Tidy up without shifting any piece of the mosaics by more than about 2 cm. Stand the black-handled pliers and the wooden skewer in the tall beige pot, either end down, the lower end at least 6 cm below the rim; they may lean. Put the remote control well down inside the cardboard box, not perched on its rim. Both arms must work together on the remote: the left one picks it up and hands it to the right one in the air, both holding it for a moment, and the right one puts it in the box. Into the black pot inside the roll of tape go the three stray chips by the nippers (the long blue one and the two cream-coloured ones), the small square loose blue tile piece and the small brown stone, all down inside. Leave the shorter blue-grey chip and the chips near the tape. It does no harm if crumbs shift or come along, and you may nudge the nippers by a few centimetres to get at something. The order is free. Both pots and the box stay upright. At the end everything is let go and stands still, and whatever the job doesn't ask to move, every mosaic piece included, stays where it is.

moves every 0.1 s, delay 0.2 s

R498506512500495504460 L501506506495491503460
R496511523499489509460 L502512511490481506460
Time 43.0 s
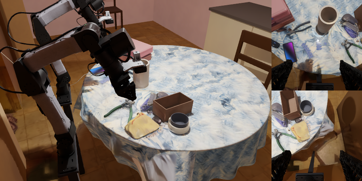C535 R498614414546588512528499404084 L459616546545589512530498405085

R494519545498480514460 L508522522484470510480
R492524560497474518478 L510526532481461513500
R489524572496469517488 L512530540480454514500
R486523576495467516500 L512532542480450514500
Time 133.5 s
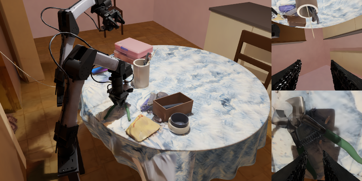C535 R479687483499600503578503438028 L482603569580542456554484583060

R513495505503504495493
R513495504502504496500
R511495504502504496500
R509495503501503497500
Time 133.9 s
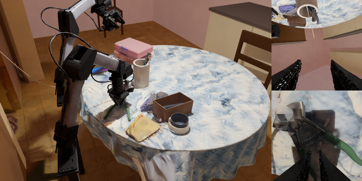C535 R480687484501600505577503436018 L482603569580542456554484583060

R507495504501501497500
R506495503
R506495503
R505496503
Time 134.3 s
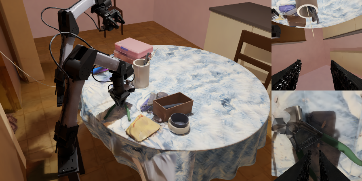C535 R481687484501600506576503435018 L482603569580542456554484583060

R503497502
hold
hold
hold
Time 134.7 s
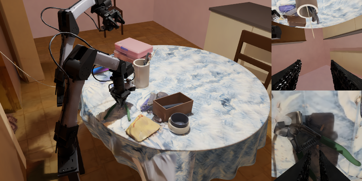C535 R482686485503600506576502435018 L482603569580542456554484583060

hold
R501501500499494500500
R503503500499488500500
R503506500498488500500
R501510499497491501500
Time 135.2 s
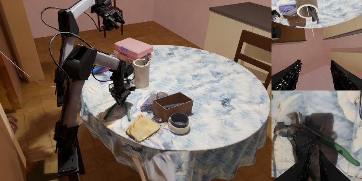C535 R483685485504600507577501437018 L482603569580542456554484583060

R499514497496495502500
R497518496495496503500
R496521494494497504500
R496523494494498505500
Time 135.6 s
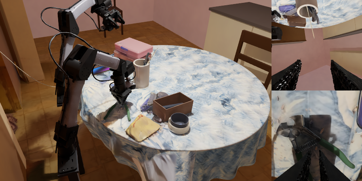C535 R484685486505600507581501441018 L482603569580542456554484583060

R496522494494498504500
R496520495495498504500
R495520493495498504500
R493521491494498505500
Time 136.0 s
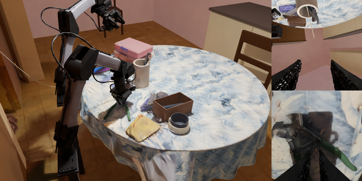C535 R483687485503600505581501441018 L482603569580542456554484583060

R493521491494498505500
R493520491494498504500
R494518492495498504500
R494517492495498504500
